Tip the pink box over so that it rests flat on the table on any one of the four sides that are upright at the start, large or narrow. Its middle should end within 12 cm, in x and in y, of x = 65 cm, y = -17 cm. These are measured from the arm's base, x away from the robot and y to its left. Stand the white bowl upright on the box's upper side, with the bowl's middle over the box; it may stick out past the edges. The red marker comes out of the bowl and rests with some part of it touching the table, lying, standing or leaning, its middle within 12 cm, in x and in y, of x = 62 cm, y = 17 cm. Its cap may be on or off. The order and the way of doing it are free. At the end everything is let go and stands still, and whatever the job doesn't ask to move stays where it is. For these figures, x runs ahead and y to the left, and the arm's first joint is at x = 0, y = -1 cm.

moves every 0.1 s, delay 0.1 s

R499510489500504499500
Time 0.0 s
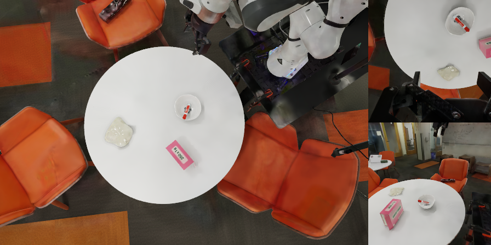C579 R505696358472596494533504406088e640632393

R497521479499508498500
R496528471499510498500
R494533466499511498500
R493534464499512498500
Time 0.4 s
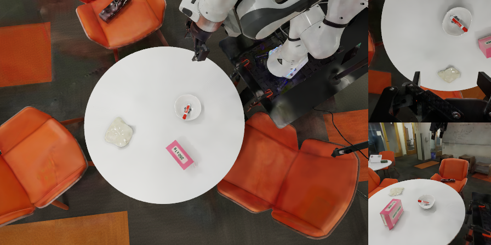C579 R505702353474596496527503404088e638632391

R492534464498513498500
R493524474499510499500
R493524474499511499500
R493525472499512499500
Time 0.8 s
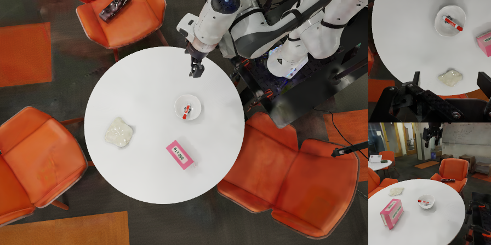C579 R504712344477597497517501401088e631631387

R493528467499513499500
R493522474499510499500
R491524473499510499500
R490524472499511499500
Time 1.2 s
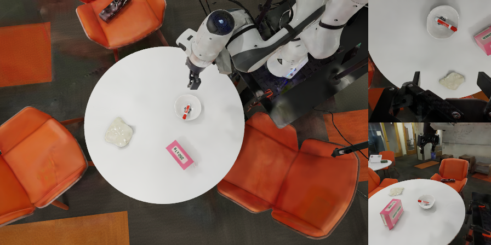C579 R504720336479598498506500400088e626631383

R489527467499512499500
R489520472500509499500
R488522470500510499500
R488523469500511499500
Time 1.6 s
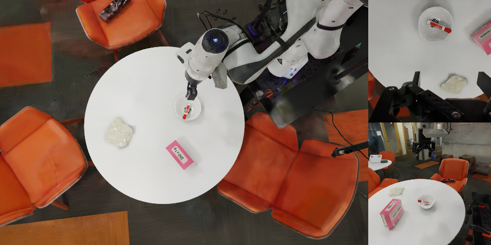C579 R503728328481598499496498400088e619632380

R487527465500513499500
R489521471500510499500
R488523470500510499500
R487524469499511499500
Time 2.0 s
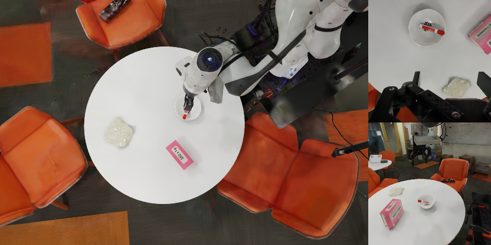C579 R502736320484599501486498401088e612633375

R487528465499512499500
R489522471500509500500
R488524469500510499500
R488525468500511499500
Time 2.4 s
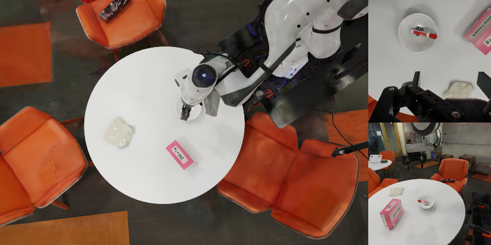C579 R501743313486599501477498403088e606636371

R487528464499513499500
R488522470499510500500
R488524469499510499500
R488526467500511499500
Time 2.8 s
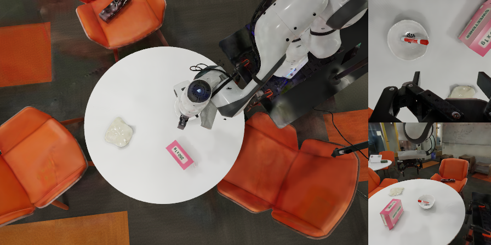C579 R500752303489599501466497406088e598640365

R488529463500512499500
R489523470500509499500
R489525469500510499500
R488526468499511499500
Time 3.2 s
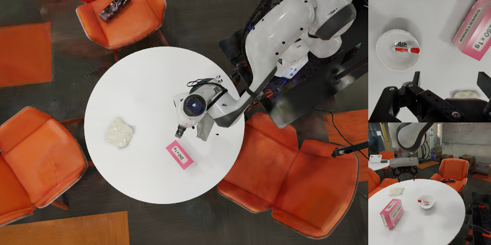C579 R499760295491600502457498410088e592645360

R488529464499513499500
R489523470499510499500
R489525468499510499500
R488526467499511498500
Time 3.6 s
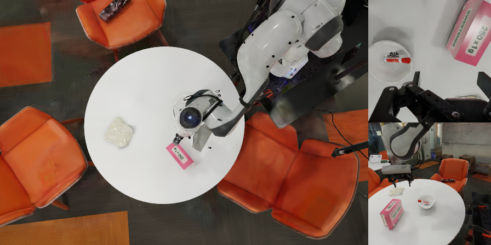C579 R498768287493600502448498415088e586651354

R488529463499513498500
R490524469499511498500
R491526468500511497500
R492527467500512497500
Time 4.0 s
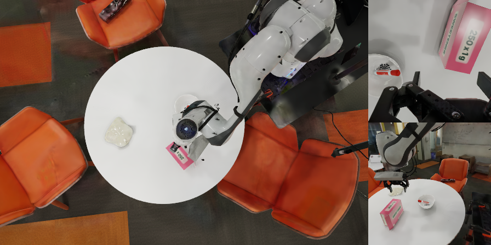C579 R496776279494600501440497420088e581658349

R492527466500513497500
R493523470500511497500
R493520474500510497500
R493517477500509497500
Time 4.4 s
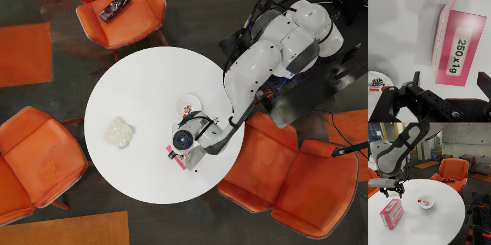C579 R495784271497600500432498426088e577666343

R493513480500508498500
R494511483500507498500
R496509485500506498500
R497507487501505498500
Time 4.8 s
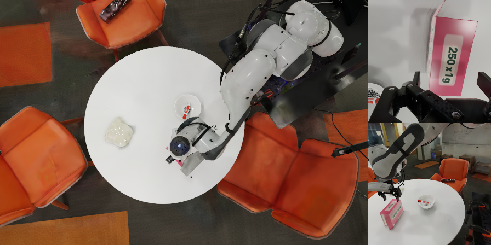C579 R494789266498600500428498431088e575672340

R497506488501505498500
R497506489501505498500
R497506489500504498500
R498505490500504499500
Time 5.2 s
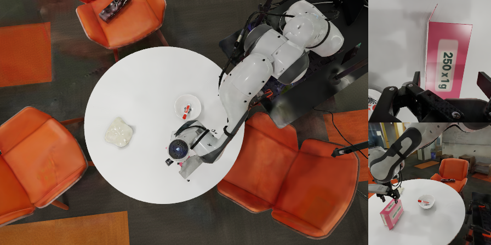C579 R493791263499600500426499433088e574676338

R498503493501503499500
R499501495501503499500
R499499496
R499498497
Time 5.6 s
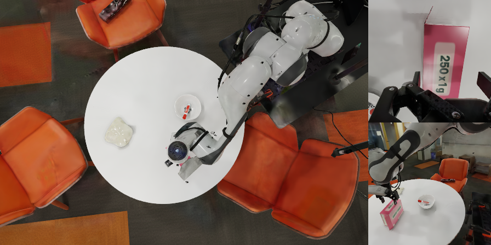C579 R493793262499600499425499434088e573678337

R500498497
R500499497
R500500498
hold
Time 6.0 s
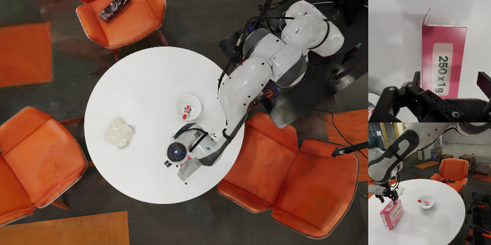C579 R493792261500600500424500435088e574678336

hold
hold
hold
hold
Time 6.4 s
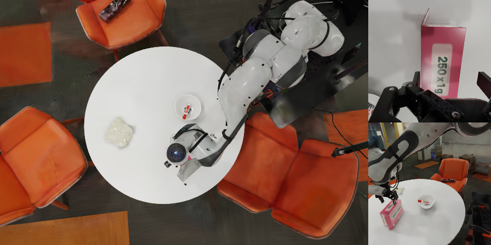C579 R493792261500600500424500435088e574679336

hold
R502503502
R503506504500501500500
R503509506
R504510506500502500500
R503512505
R503513503
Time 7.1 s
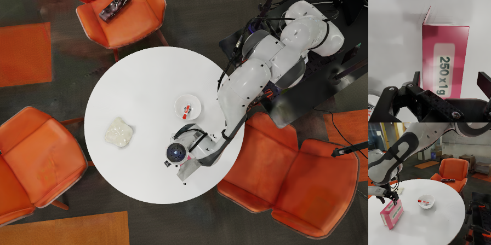C579 R493794262501600501423501436088e573680336

R502514502
R501514501
R500514500
R500514500
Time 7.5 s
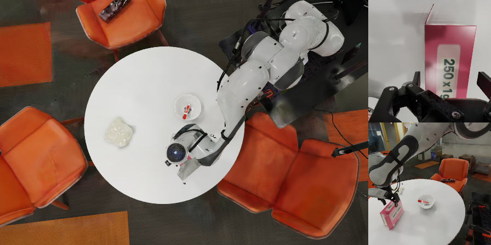C579 R494798263502600502422502437088e573681335

R499514499
R499513499
R499509499498500502460
R499506498498500502460
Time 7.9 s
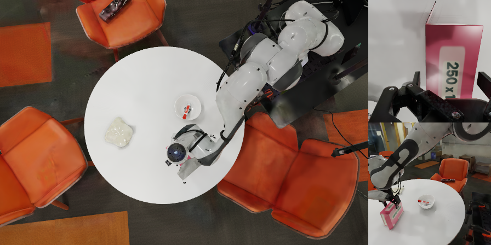C579 R494801263502600502422503437088e572683335

R499503498498500502460
R499501498498500502460
R499501498498500502460
R499502499498500501460
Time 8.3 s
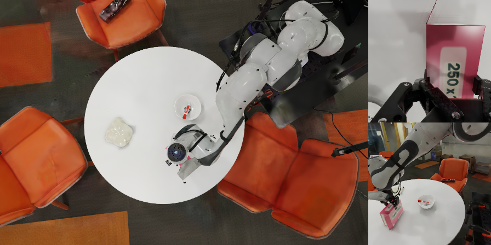C579 R494802263501600501422502437062e572683335

R499502499498500501460
R499502499498500501460
hold
hold
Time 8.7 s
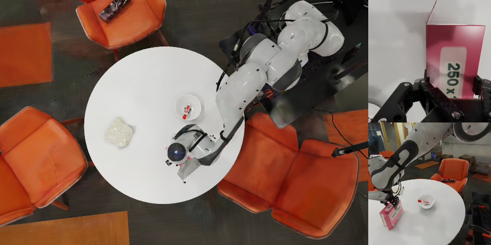C579 R493802263501600501422501437062e572683335

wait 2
R500498500
R500494500
R500490501
R501486501
R501482502
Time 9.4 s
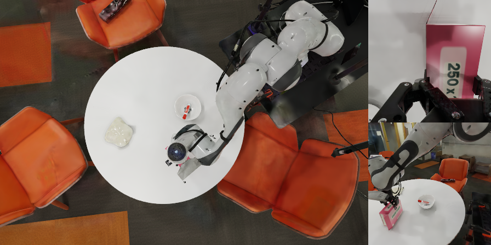C579 R493802262501600500422501437062e572683335

R502480502
R502481502
R503483503
R504486504
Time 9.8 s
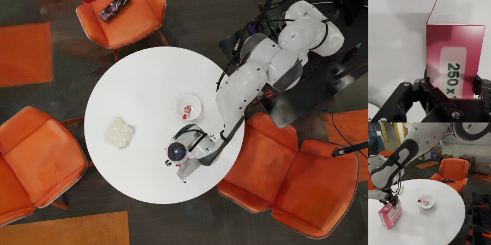C579 R492800262500600499422499437062e572683335

R504488505
R505488505
R504488505
R504489504
R504491504
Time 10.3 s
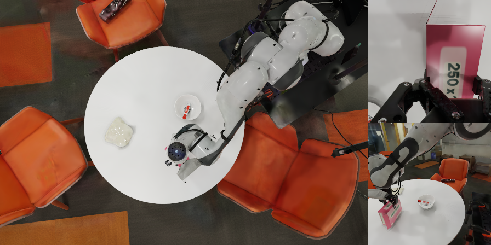C579 R493799262500600499422499437062e573681335

R503495504
R503499503
R501501502
R500502500
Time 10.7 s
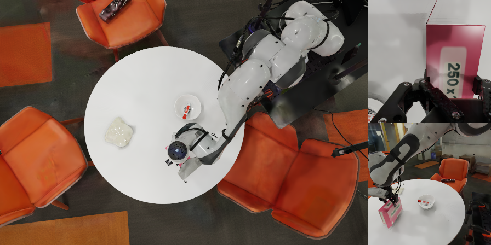C579 R494796262500600500422500437062e573679336

R499502500
R498501499
R498501499
R498501498
R499501498
R499501498
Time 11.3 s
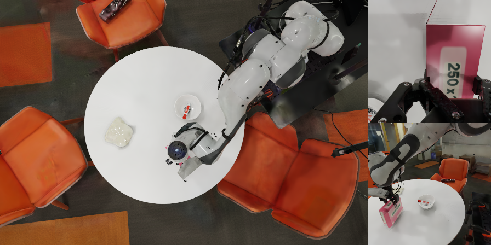C579 R494797263501600500422500437062e573679336

R499501498
R499501498
R499501498
R499501498
R499501498
R499501498
R499501498
R490501510497499503490
R482501522494497506490
R479501527493497507490
R479500537493497507490
